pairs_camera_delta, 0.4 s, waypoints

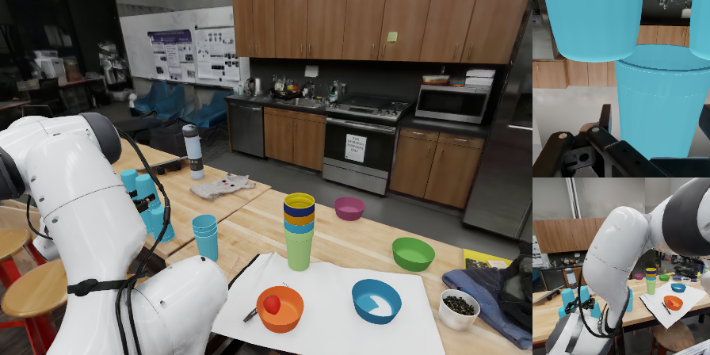R -421 56 1036, 60 -44 67, -79 -23 56, 79. Camera 653, -4 -90 -43

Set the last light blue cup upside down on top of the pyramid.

position x=-12 y=+1 z=-18 rotation rx=+0.1 ry=+0.0 rz=+0.6 grip=-1
